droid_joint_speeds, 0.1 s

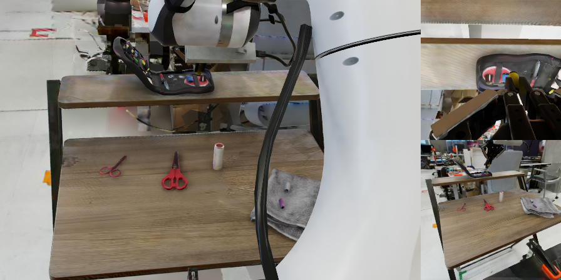R joints 14 35 -6 -97 8 163 -3, 797 110 221, 51 7 -86, -10 100 3, 11. Camera -254 204 704, 83 -10 -54, -9 -99 5

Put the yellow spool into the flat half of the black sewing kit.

[0.02, 0.38, -0.01, 0.68, -0.04, -0.29, 0.11, 1.00]
